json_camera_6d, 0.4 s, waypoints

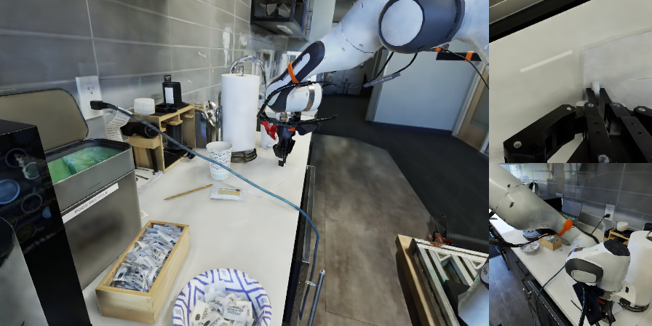R 147 -2 1001, -6 92 40, -62 28 -73, 9. Camera 403, 6 -91 -40
{"arm": {"position": [0.147, -0.002, 1.001], "rotation": [0.782, 0.292, -0.551, -0.620, 0.277, -0.734], "gripper": 0.009}}

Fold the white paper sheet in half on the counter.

{"arm": {"position": [0.152, -0.050, 0.977], "rotation": [0.784, 0.285, -0.551, -0.618, 0.279, -0.735], "gripper": 0.000}}
